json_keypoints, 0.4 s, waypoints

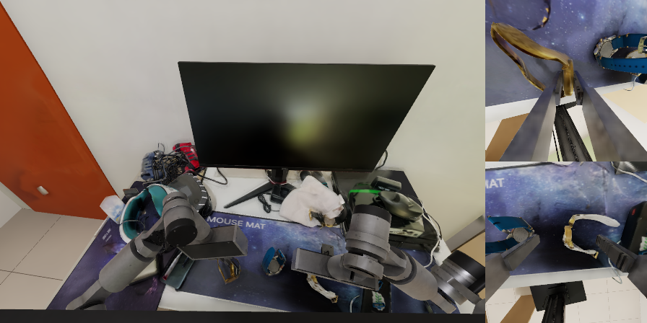R 370 -202 101, 33 -9 -94, -25 -97 1, 80. L 391 33 71, -3 -36 -93, -8 -93 36, 14. Base. Camera 143 3 716, 73 1 -68, 1 -100 0
{"right": {"points": [330.0, -191.2, 213.7, 382.0, -153.6, 100.5, 357.2, -250.8, 101.4]}, "left": {"points": [394.7, 75.8, 182.9, 389.4, 17.0, 77.1, 391.9, 48.4, 64.9]}, "base": [0.0, 0.0, 0.000]}

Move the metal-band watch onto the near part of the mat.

{"right": {"points": [330.6, -193.2, 212.7, 383.0, -154.8, 100.1, 357.9, -251.8, 99.8]}, "left": {"points": [396.7, 77.8, 174.9, 391.9, 25.4, 66.6, 393.4, 44.0, 59.4]}, "base": [-0.1, 0.0, 0.001]}
